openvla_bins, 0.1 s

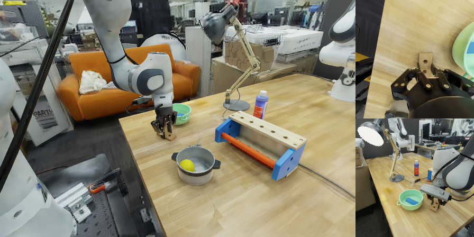R -51 69 790, 5 87 49, 65 -40 64, 40. Camera 457, -5 -87 -49

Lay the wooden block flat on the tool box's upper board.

128 128 128 128 128 128 0
